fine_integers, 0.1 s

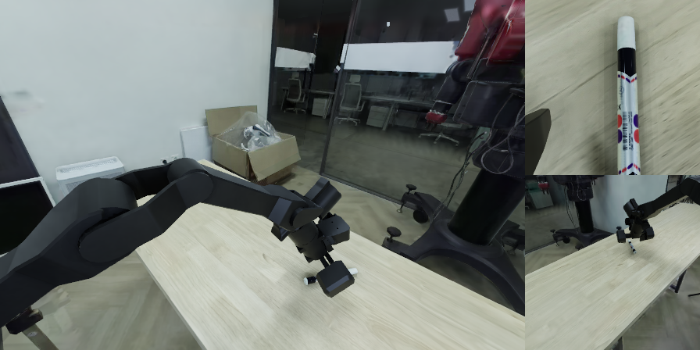R 597 -186 51, 48 -33 -81, -57 -82 -1, 86. Camera 219 -275 462, 69 56 -45, 65 -76 5
59728,-18555,5097,27041,-8543,8668,8600

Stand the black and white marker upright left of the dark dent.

60000,-18731,4072,26986,-8649,8658,4931
